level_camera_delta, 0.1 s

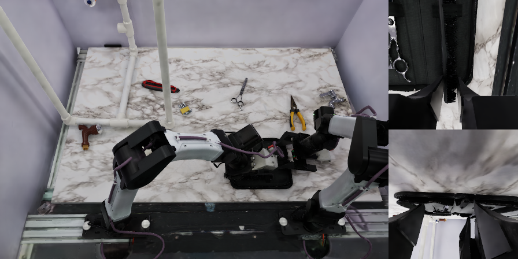R 321 927 429, -39 92 2, 4 3 -100, 84. L 165 911 356, 50 87 -2, 2 -3 -100, 22. Camera 942, 1 86 50, 100 -1 0

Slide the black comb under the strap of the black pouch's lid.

R504508495497500496500 L521500501501500496490
